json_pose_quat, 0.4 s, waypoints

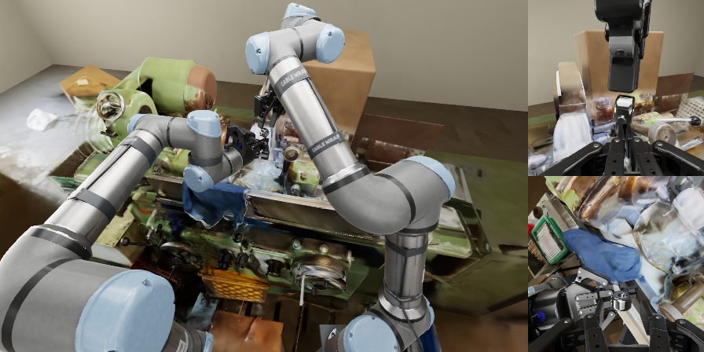R 547 -40 644, -22 26 -94, 60 -72 -34, 50. L 542 -36 577, 79 -55 -26, -57 -82 1, 6. Camera -111 -34 1114, 68 0 -74, 1 -100 1
{"right": {"position": [0.547, -0.040, 0.644], "rotation": [0.164, -0.926, -0.336, 0.058], "gripper": 0.050}, "left": {"position": [0.542, -0.036, 0.577], "rotation": [0.185, 0.758, -0.237, 0.579], "gripper": 0.006}}

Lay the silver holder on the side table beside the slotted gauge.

{"right": {"position": [0.554, -0.048, 0.673], "rotation": [0.164, -0.926, -0.336, 0.059]}, "left": {"position": [0.529, -0.025, 0.590], "rotation": [0.183, 0.759, -0.235, 0.579], "gripper": 0.000}}
